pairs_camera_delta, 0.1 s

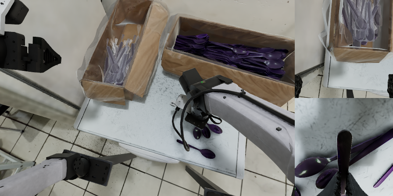R 202 79 542, 27 37 89, 54 -82 18, 8. L -262 -99 337, 18 -12 98, 98 14 -16, 94. Camera 613, -11 -34 -93

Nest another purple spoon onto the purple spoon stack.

R: position x=-10 y=+37 z=-39 rotation rx=+5.5 ry=+7.0 rz=-4.7 grip=-8 | L: position x=+0 y=+0 z=+0
